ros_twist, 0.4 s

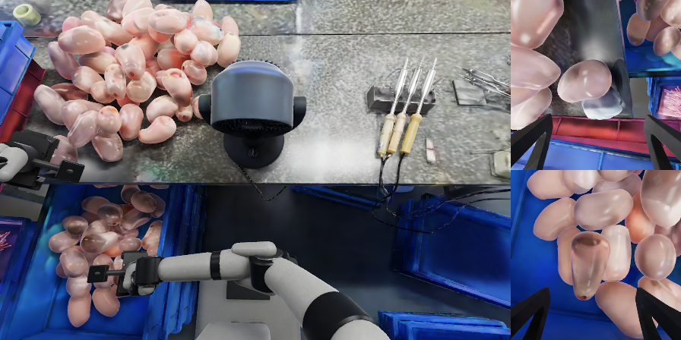R 140 350 -105, -10 62 -78, 99 8 -6, 72. L 403 460 162, 26 32 -91, -95 26 -17, 75. Camera 201 -62 705, 33 3 -94, 2 -100 -2

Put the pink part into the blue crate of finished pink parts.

right_twist: {linear: {x: 0.010, y: -0.017, z: 0.028}, angular: {x: 0.00, y: 0.00, z: 0.00}}
right_gripper: {position: 0.074}
left_twist: {linear: {x: 0.000, y: 0.000, z: 0.000}, angular: {x: 0.00, y: 0.00, z: 0.00}}
left_gripper: {position: 0.076}
